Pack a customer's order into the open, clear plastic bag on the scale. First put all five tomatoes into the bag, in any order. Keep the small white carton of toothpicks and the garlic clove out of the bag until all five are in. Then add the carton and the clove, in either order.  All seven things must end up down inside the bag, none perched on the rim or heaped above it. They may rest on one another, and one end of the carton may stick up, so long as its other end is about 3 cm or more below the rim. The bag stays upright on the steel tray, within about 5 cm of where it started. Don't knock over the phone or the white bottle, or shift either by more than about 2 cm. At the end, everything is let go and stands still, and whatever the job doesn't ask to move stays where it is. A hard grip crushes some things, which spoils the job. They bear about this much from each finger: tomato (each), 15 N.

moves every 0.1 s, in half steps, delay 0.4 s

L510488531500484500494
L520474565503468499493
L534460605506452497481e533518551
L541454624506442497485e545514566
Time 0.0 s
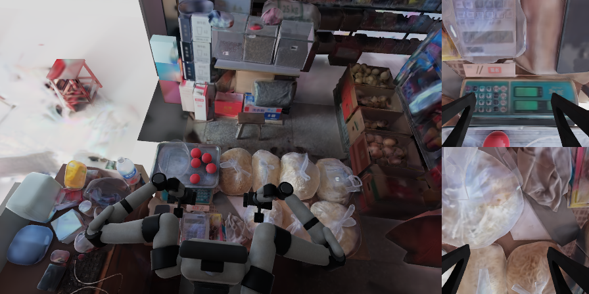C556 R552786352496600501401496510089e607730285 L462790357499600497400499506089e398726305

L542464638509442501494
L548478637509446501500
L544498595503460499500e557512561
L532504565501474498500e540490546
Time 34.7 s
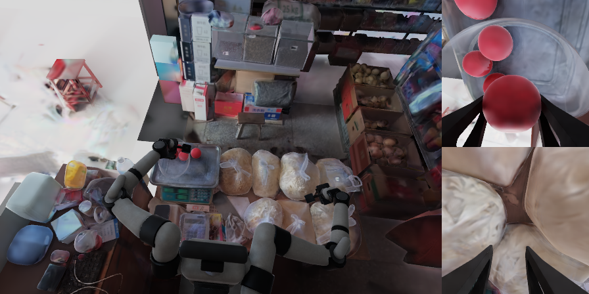C556 R649804372516597519475486596036e608730285 L443774420502599517492517402053e414706327

R498502499500500500494
R498502499500500500494
R500500500500500500494
R500500500500500500494
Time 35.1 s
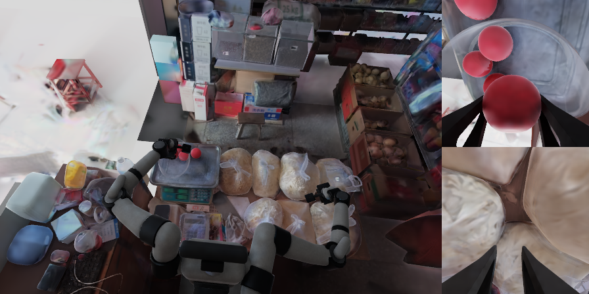C556 R649804372516597519475485596027e608730285 L443774420502599517492517402053e414706327

hold
hold
hold
hold
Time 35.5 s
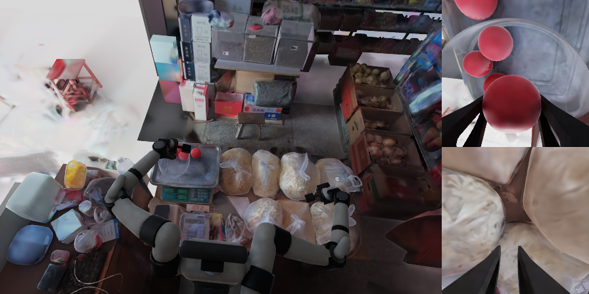C556 R649804372516597519475485596018e608730285 L443774420502599517492517402053e414706327

L498524503
L498550508
L499578509
L508598507
L509584508
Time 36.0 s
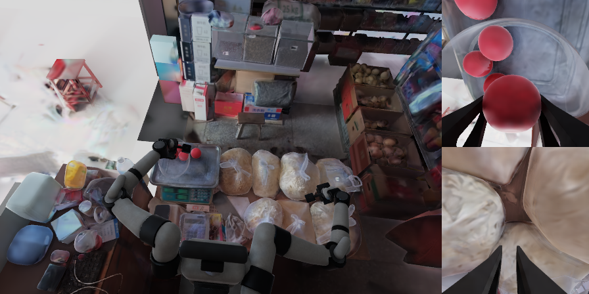C556 R649804372516597519475485596016e608730285 L443774420502598518492518402053e414707327

L512568507
L509550505
L506536506
L505520503498500499514
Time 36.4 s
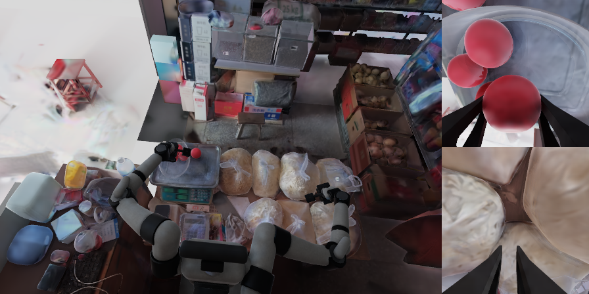C556 R649804372516597519475485596016e608730285 L442786422500598518492518402053e416712330

L507510500498500499514
L508506498499500497508
L504506498
L502506497
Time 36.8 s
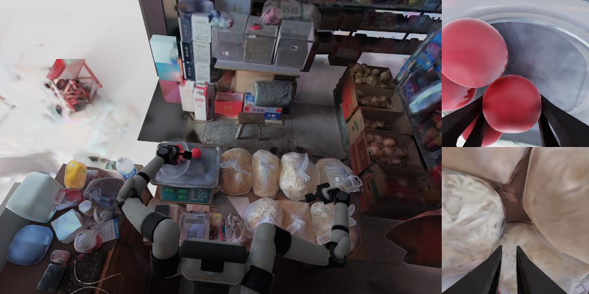C556 R649804372516597519475485596016e608730285 L442797424501598517492517402053e419718332

L500508496
L500506496
L502504497
hold
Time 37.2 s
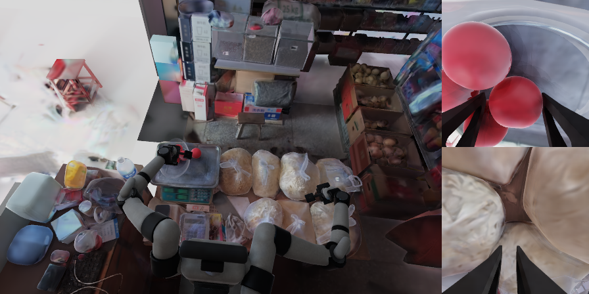C556 R649804372516597519475485596016e608730285 L443797425501598518492518402065e420719332

hold
hold
hold
R499504502497486498500 L499468495
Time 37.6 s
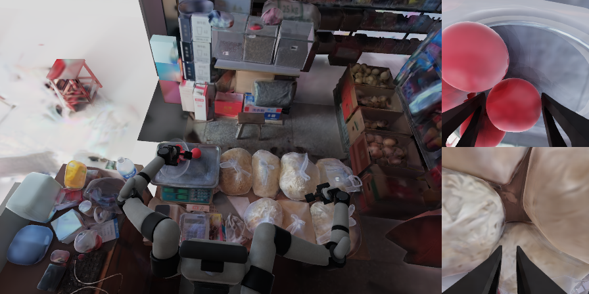C556 R649804372516597519475485596016e608730285 L443797424501598518492518402065e420719332

R498508503494472499500 L499438490
R496508511492458498500 L494402487
R491510516491448495500 L491378488
R487510522492444493500 L523406500504494500500
R486508524492444493500 L553442512507488500500
R481508524492444493500 L600484523509486496511
R481508524493442492500 L634504532510486494511
